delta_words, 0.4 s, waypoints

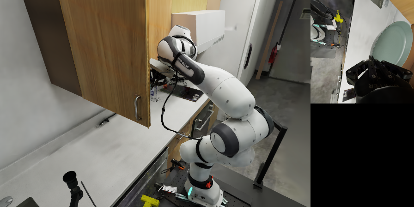R -18 414 877, -41 90 13, -85 -43 30, 3. Camera 1145, 0 51 86, 100 0 0

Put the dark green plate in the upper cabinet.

R left 11 up 36 away 11 cw 4 tipright 2 close 3
